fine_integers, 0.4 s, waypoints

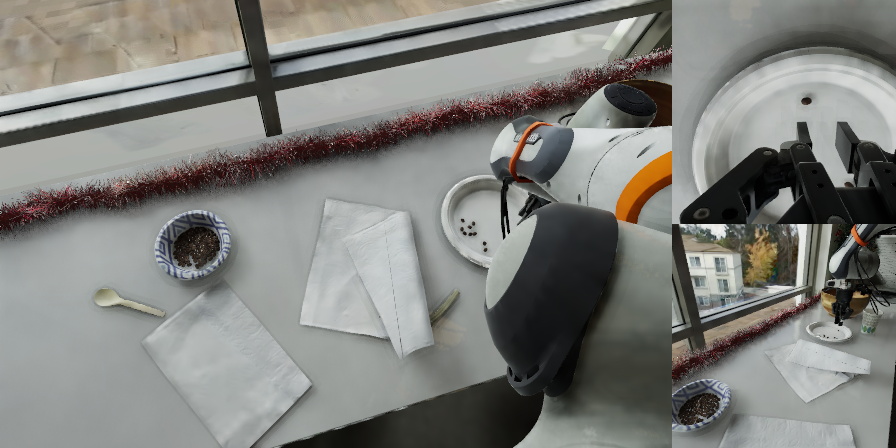R 529 -313 53, 0 2 -100, -92 40 0, 26. Camera 144 92 826, 45 -2 -89, -5 -100 1
52898,-31275,5286,-17183,26160,188,2616

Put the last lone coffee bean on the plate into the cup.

52946,-32539,1059,-17383,26147,69,2634
